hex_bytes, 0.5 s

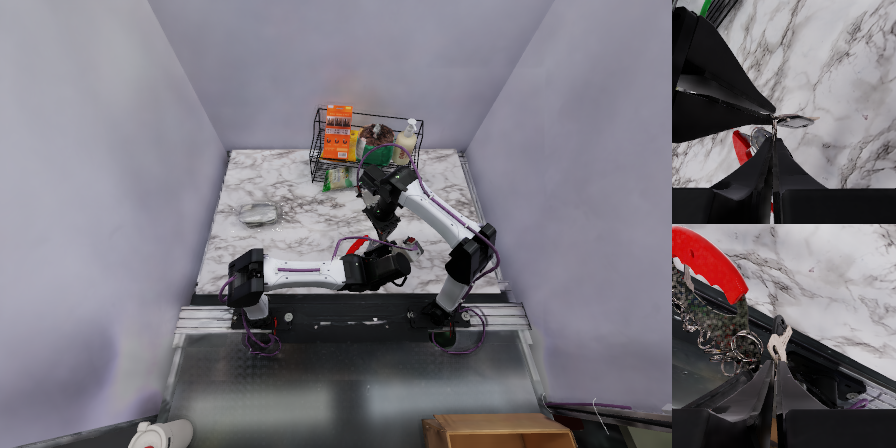R 152 765 379, -12 99 -3, 84 12 53, 3. L 147 762 344, 42 45 78, 60 51 -62, 1. Camera 956, 1 87 49, 100 -1 0

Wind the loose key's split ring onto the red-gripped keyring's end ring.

7E48547FB8137D0800FFF80E7FB7F88198047DDFFF
